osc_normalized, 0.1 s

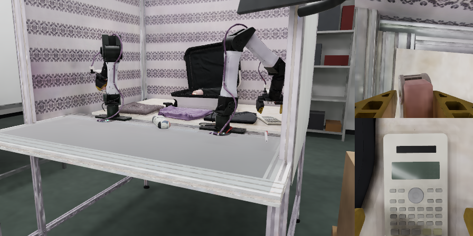R 275 -466 52, 39 19 -90, 44 -90 0, 93. L 127 483 142, 3 42 -91, 100 7 7, 30. Camera -1213 -687 312, 88 44 -20, 45 -89 0

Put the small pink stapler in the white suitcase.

[-0.003, 0.003, -0.028, 0.007, -0.001, 0.002, -0.99, 0.063, -0.043, 0.024, 0.000, 0.015, -0.112, 0.47]
